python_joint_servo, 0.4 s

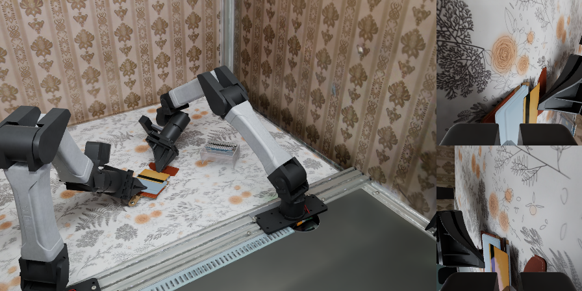R joints 16 147 113 -72 -60 -24, 337 -64 17, -38 79 -49, 29 -40 -87, 0. L joints -36 100 35 25 13 -80, 271 11 22, 47 -62 -63, 39 -50 78, 0. Camera -630 252 762, 74 -39 -55, -47 -88 0
right.servo_j([0.285, 2.562, 1.977, -1.262, -1.041, -0.414])
right.gripper.move(0.000)
left.servo_j([-0.626, 1.744, 0.605, 0.436, 0.227, -1.390])
left.gripper.move(0.000)

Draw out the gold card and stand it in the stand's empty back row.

right.servo_j([0.262, 2.589, 2.044, -1.323, -1.031, -0.452])
left.servo_j([-0.633, 1.745, 0.596, 0.423, 0.210, -1.386])
